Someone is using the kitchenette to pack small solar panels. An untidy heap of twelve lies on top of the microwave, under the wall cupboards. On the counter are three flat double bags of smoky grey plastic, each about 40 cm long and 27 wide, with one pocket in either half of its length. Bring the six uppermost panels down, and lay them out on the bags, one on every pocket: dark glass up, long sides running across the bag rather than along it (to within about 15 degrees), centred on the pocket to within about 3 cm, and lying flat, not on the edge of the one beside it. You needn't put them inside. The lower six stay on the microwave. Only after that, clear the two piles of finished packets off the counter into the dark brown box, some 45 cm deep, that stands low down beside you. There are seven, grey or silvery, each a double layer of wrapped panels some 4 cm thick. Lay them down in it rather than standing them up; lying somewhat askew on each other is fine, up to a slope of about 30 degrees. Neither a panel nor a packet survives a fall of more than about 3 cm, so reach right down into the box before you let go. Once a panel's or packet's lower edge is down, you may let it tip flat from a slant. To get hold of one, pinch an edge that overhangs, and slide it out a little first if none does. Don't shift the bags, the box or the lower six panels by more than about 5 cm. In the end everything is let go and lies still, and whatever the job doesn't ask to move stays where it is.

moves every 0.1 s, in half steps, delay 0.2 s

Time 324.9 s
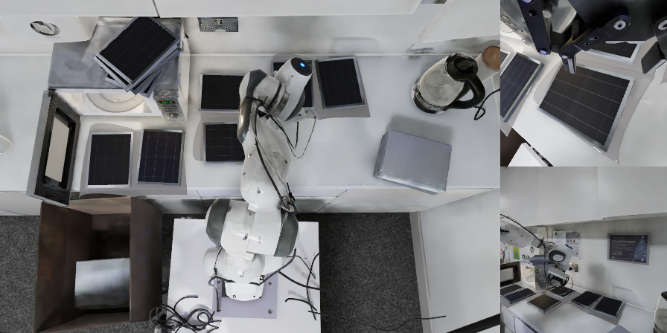C575 R519816375465593489417464458088e510719272

R717506601510532482500e552546604
R762510585510538482500e577560605
R798516568511542479500e601572600
R731516555508530483500e585562581
R768520530508534483500e608574572
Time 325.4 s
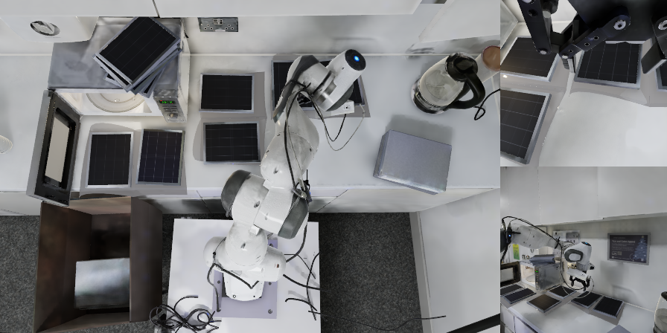C575 R566813390476597505405478480088e518724286

R792524505510538482500e624586560
R726522508508528486500e600572548
R749526480509532485500e615582535
R757528459509534485500e623590520
R773528432511536484500e631598506
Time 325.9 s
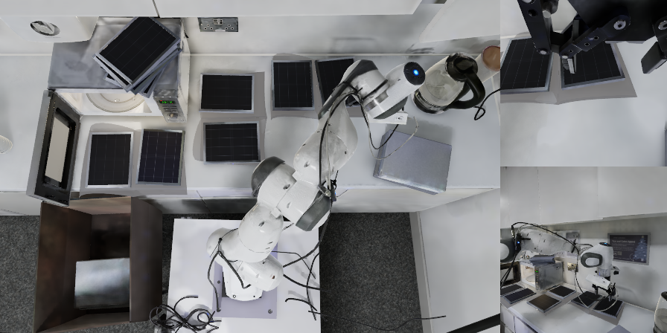C575 R615813386490598516401489504088e536734293

R700526451510526489500e603582507
R683530446508524490500e596582499
R658528454508520490500e585578497
R642524459508518490500e577574495
R609524470506512491500e562564494
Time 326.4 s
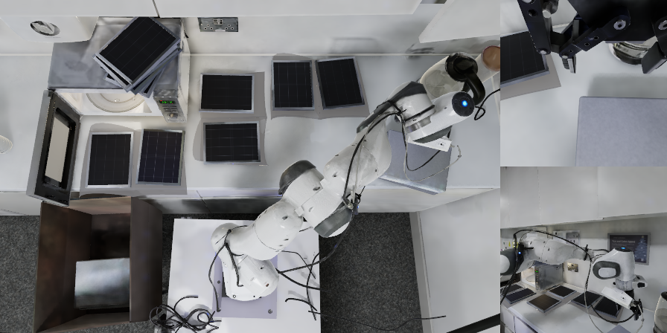C575 R656814369502598521403496525088e552743292

R570524495504506495500e543550502
R536522516
R520520528
R512520528
R511522521
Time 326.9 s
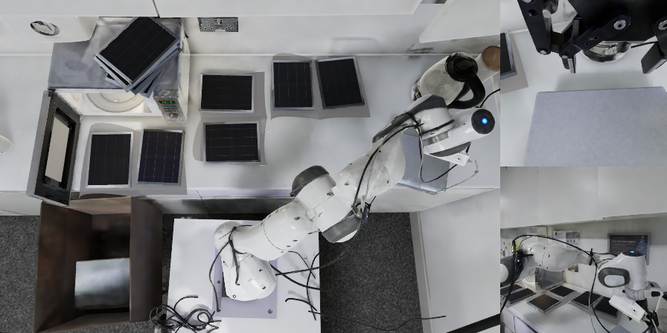C575 R671815361507597524405499533088e560749289

R511524517
R509522515
R509514511
R506504506
R502498503
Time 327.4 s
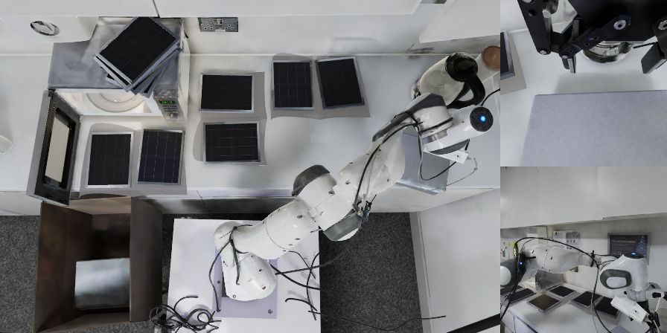C575 R672818364507597524405499532088e561752290

R499494498
R496494498
R495498496
R495500496
R495500496
